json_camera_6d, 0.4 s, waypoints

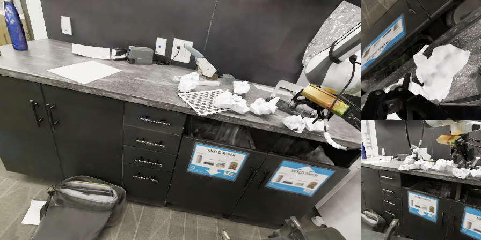R 527 -15 756, -5 61 79, -67 -61 43, 88. Camera 368, 19 -83 -53
{"arm": {"position": [0.527, -0.015, 0.756], "rotation": [-0.743, 0.504, -0.441, -0.668, -0.607, 0.431], "gripper": 0.088}}

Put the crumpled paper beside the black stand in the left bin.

{"arm": {"position": [0.528, 0.022, 0.813], "rotation": [-0.732, 0.531, -0.427, -0.681, -0.603, 0.417], "gripper": 0.088}}
